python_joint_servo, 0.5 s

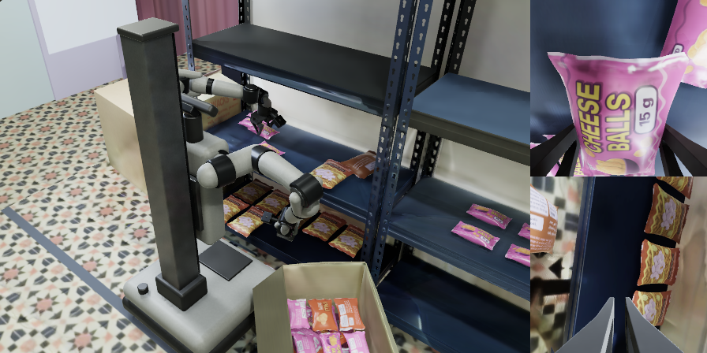R joints -2 101 -59 -141 -30 14 5, 250 -210 365, 52 37 -77, 78 17 60, 8. L joints -81 40 -70 -109 -9 56 -83, 463 103 620, 10 12 -99, -99 8 -9, 60. Camera -892 -1052 1592, 63 53 -56, 65 -76 0
right.servo_j([-0.027, 1.771, -1.035, -2.454, -0.529, 0.244, 0.095])
right.gripper.move(0.008)
left.servo_j([-1.416, 0.691, -1.217, -1.900, -0.152, 0.971, -1.453])
left.gripper.move(0.060)

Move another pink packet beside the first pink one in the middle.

left.servo_j([-1.414, 0.329, -1.233, -1.614, -0.094, 1.094, -1.426])
left.gripper.move(0.057)
